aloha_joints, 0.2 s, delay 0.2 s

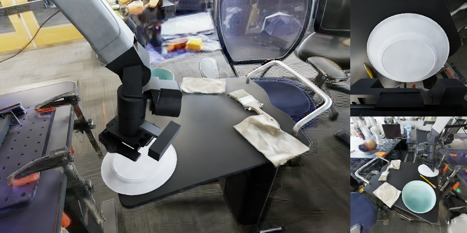R joints -11 135 72 -42 -9 34, 285 -6 43, -20 19 -96, -71 -70 1, 50. Camera 338 -426 422, 20 76 -62, 95 -31 -7
[-0.192, 2.348, 1.264, -0.726, -0.151, 0.586, 0.68]

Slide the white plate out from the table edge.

[-0.186, 2.391, 1.248, -0.672, -0.152, 0.592, 0.68]
